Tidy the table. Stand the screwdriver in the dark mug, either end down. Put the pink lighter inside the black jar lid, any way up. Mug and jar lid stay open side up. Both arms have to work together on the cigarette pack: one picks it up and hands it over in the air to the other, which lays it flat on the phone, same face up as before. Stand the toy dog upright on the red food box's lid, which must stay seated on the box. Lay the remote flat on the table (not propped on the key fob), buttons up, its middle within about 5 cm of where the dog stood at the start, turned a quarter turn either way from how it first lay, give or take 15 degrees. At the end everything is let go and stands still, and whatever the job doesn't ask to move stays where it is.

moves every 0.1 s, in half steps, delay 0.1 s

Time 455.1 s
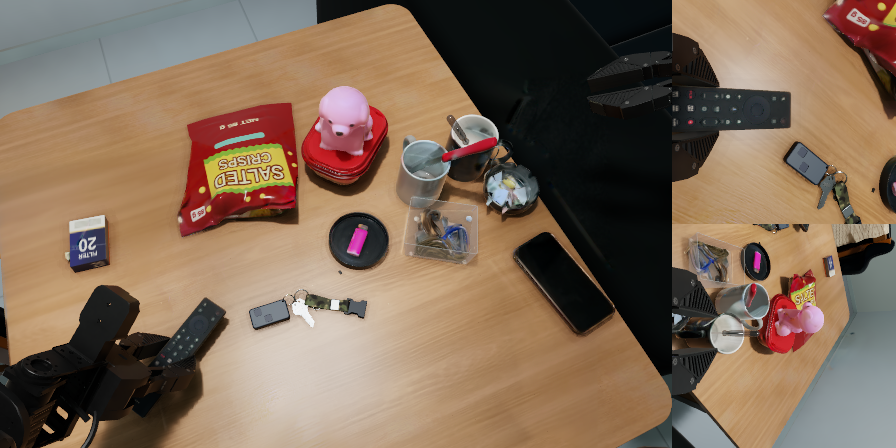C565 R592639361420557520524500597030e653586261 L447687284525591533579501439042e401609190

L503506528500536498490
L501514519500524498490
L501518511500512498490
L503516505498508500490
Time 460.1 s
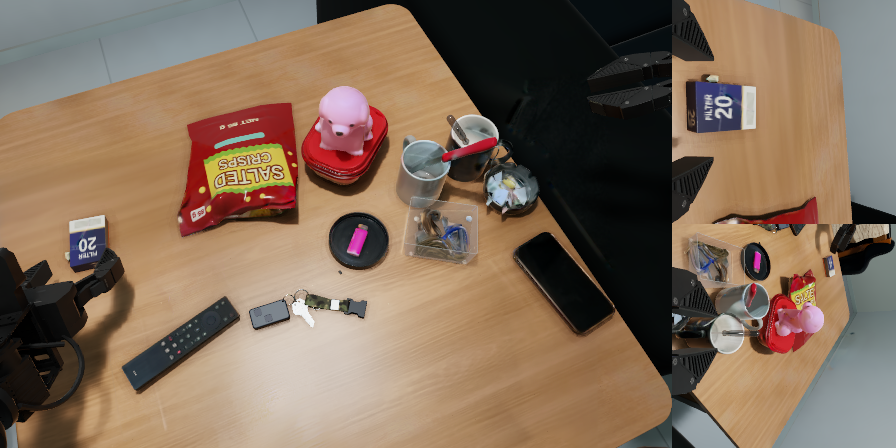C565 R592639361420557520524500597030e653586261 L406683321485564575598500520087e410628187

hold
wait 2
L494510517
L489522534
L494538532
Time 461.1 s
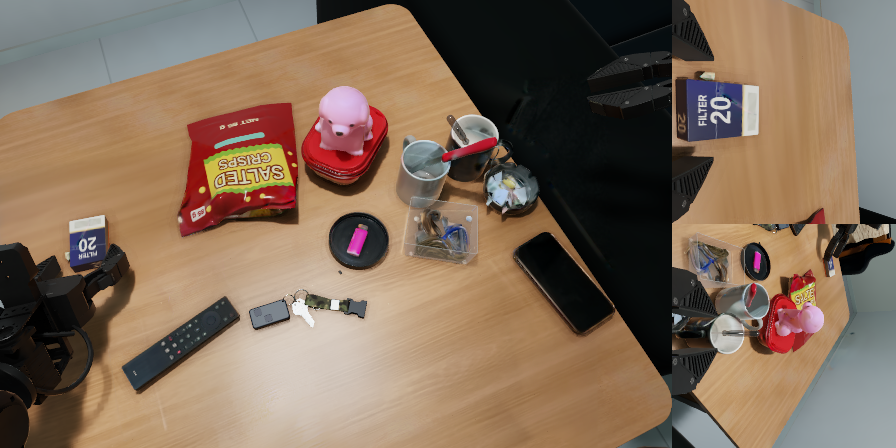C565 R592639361420557520524500597030e653586261 L404691326484564575598500520087e413633193

L501508502500500500460
L501502502500500500460
L501500502500500500462
L502500500500500500480
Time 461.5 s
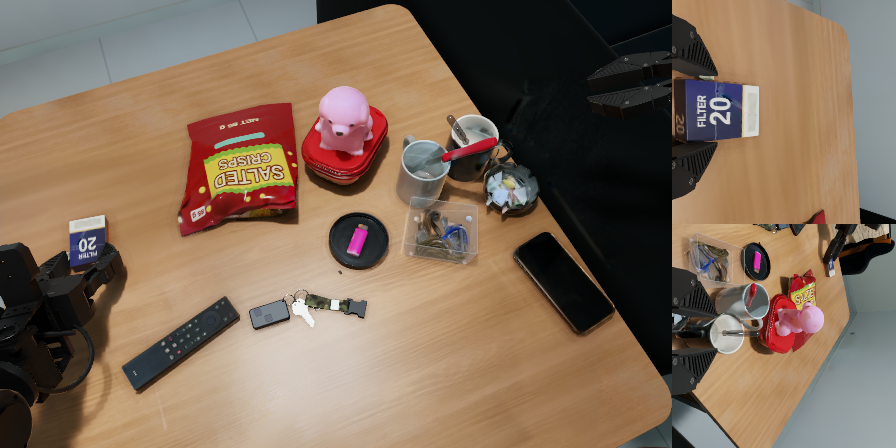C565 R592639361420557520524500597030e653586261 L404692326485564575598500520057e413633193

L502500500500500500486
L502500500500500500486
L502500500500500500486
L502466500
L502430500
L495438505
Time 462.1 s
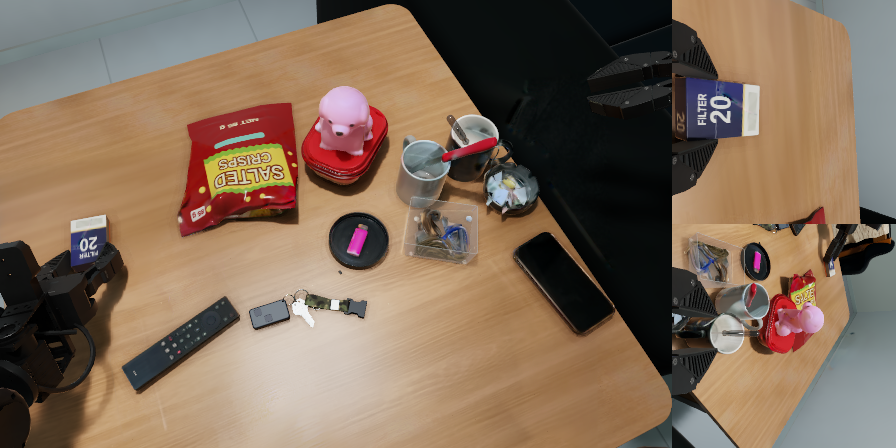C565 R592639361420557520524500597030e653586261 L405687326485565574598499521057e413632193

L493472504
hold
hold
R487502486500498498500 L516492496497508503490
R474504473503496497500 L532482496497514505490
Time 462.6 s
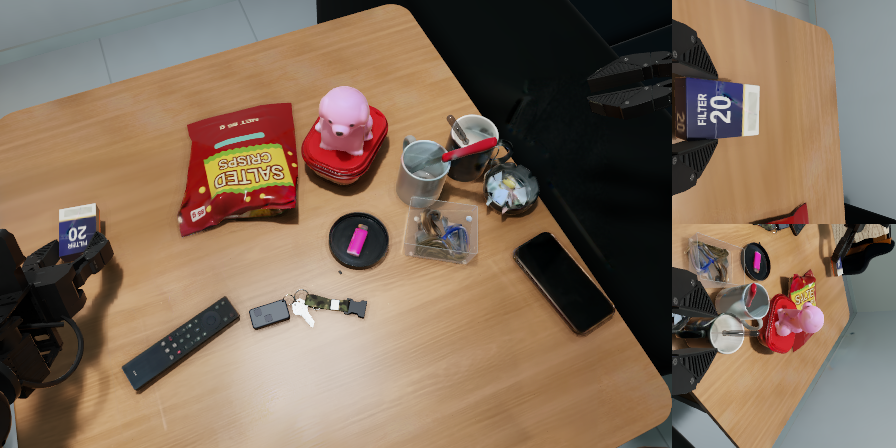C565 R591638360420557520524499597030e653583261 L406683326485565575598501519057e411629193

R462514455504492493500 L552474497500524508490
R458522446504490493500 L563472497500530510490
R452518445506488493500 L567476494497532512490
R451512449508488494500 L569474495498534510490
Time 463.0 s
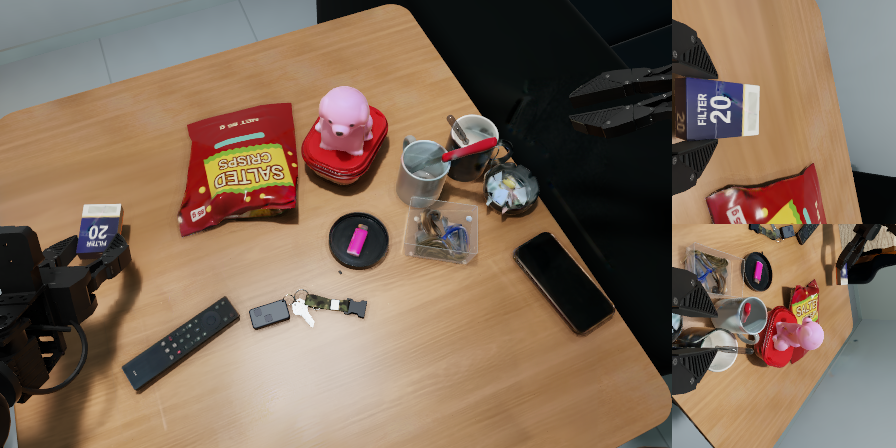C565 R583641352422559518518494598030e653572259 L418678325496565576600507499057e408625193

R446510452508488494500 L569474496500534510490
R446510454508490494500 L565476496499532512490
R443508455507490496507 L569476495500532510490
R443510457507488496507 L567474496501532511490
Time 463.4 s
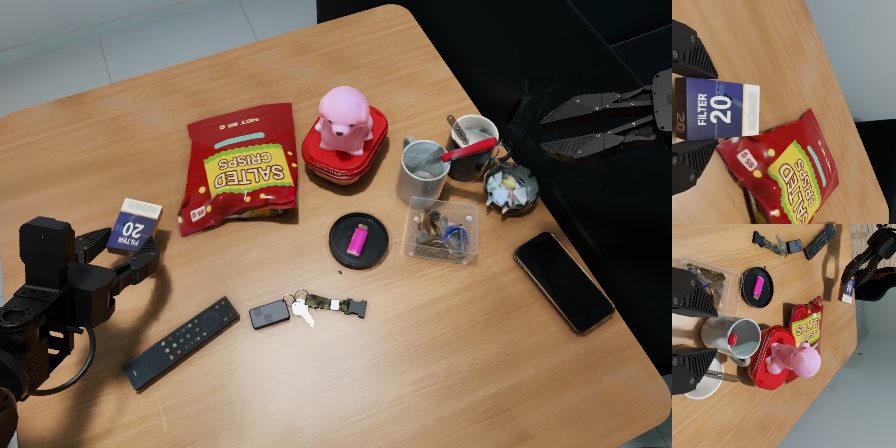C565 R572643343423561517511487599031e653567258 L432674324509566575596514476057e406621194

R440510458508488494508 L567476496501532511490
R437508462510490494505 L567476494501532511490
R437508464510488494507 L567474494501532511490
R437510464507488496506 L567474494501532511490
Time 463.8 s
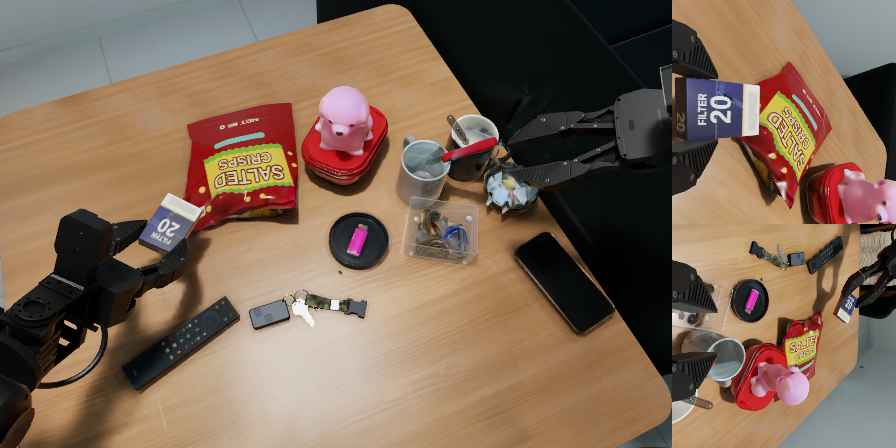C565 R561645336425564515503480598039e652567259 L446669323522566572587521455057e405619197

R434508467507490496508 L569474495503532511490
R432508469509490496506 L569476495503532511490
R429504472509488498509 L571476495504532509490
R429506472509488498507 L571474497504532509490
